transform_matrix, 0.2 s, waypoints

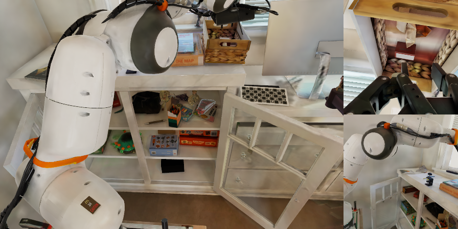R 773 -376 561, 63 -7 -78, -3 99 -12, 39. Camera -186 -253 853, 76 12 -64, 10 -99 -7
matrix: -0.779 -0.031 0.626 0.773 -0.097 0.993 -0.073 -0.376 -0.619 -0.118 -0.776 0.561; gripper: 0.039

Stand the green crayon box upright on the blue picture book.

matrix: -0.813 0.183 0.552 0.672 0.036 0.963 -0.266 -0.344 -0.581 -0.196 -0.790 0.550
